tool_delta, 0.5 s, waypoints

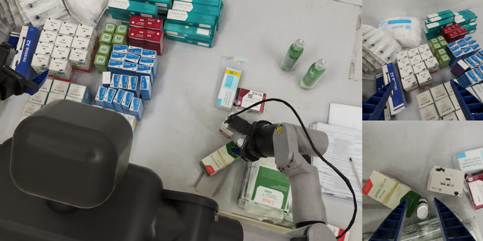R 170 1269 317, -42 88 22, 47 0 88, 48. L -416 1109 497, 42 58 69, 85 1 -53, 102. Camera 1338, 0 96 29, 100 0 0

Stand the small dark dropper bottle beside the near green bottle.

R500501504500500499452
